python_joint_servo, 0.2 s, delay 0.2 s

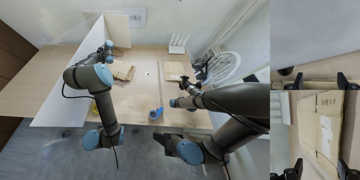R joints -89 -121 -135 47 97 90, 594 -396 104, 85 12 -51, -51 0 -86, 61. L joints -77 -133 -73 -48 118 -58, 787 479 110, 15 53 -83, 97 -26 1, 60. Camera 102 10 785, 44 7 -90, 10 -99 -3
right.servo_j([-1.552, -2.118, -2.358, 0.813, 1.698, 1.576])
right.gripper.move(0.061)
left.servo_j([-1.348, -2.324, -1.266, -0.845, 2.068, -1.021])
left.gripper.move(0.060)

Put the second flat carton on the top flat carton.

right.servo_j([-1.551, -2.091, -2.368, 0.796, 1.698, 1.576])
right.gripper.move(0.060)
left.servo_j([-1.341, -2.362, -1.282, -0.787, 2.075, -1.008])
